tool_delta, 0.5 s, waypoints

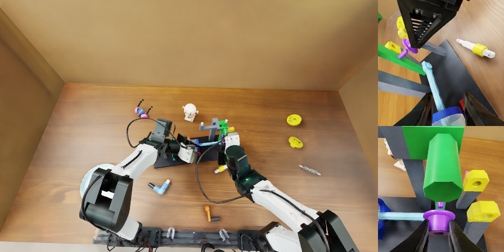R 151 763 336, -13 52 84, 99 1 14, 21. L 33 763 311, 87 49 8, -24 56 -79, 31. Camera 895, 0 87 49, 100 0 0

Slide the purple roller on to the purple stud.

R487504505500499498488 L500500499500500500501
